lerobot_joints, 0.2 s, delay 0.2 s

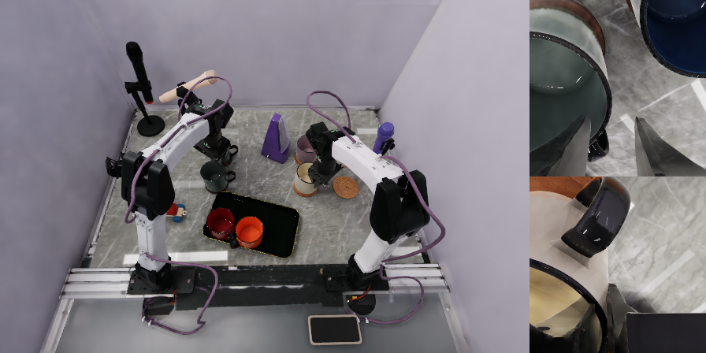R joints 20 100 78 -66 13 71, 301 -203 100, 13 -20 -97, -78 -62 3, 7. L joints -25 118 107 -72 -15 -82, 393 144 121, 21 19 -96, 85 -53 8, 30. Camera -124 7 858, 51 -3 -86, -2 -100 2
{"right_j1.pos": 19.7, "right_j2.pos": 100.0, "right_j3.pos": 78.0, "right_j4.pos": -66.3, "right_j5.pos": 12.7, "right_j6.pos": 71.3, "right_grip.pos": 8, "left_j1.pos": -24.6, "left_j2.pos": 118.1, "left_j3.pos": 106.9, "left_j4.pos": -72.5, "left_j5.pos": -15.2, "left_j6.pos": -82.0, "left_grip.pos": 33}

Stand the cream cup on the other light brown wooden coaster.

{"right_j1.pos": 19.1, "right_j2.pos": 100.4, "right_j3.pos": 74.7, "right_j4.pos": -61.5, "right_j5.pos": 14.0, "right_j6.pos": 72.2, "right_grip.pos": 0, "left_j1.pos": -24.6, "left_j2.pos": 118.1, "left_j3.pos": 106.9, "left_j4.pos": -72.5, "left_j5.pos": -15.2, "left_j6.pos": -82.0, "left_grip.pos": 34}
